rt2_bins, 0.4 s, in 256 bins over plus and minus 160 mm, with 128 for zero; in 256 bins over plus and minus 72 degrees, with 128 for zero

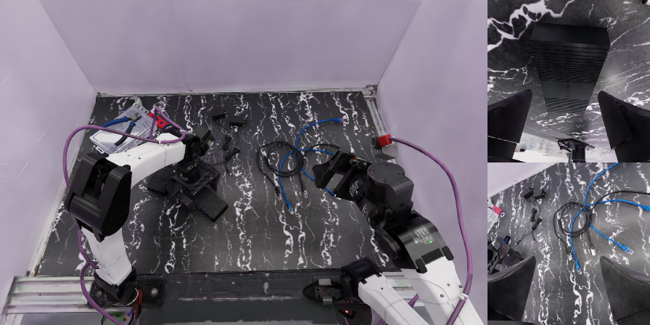R 228 -235 249, 91 12 -39, -5 -91 -40, 86. L 268 111 38, -5 3 -100, 78 -62 -6, 86. Camera -117 -14 843, 53 -1 -84, -2 -100 0

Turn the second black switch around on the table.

0 128 128 128 128 128 128 0 128 128 119 128 128 128 0
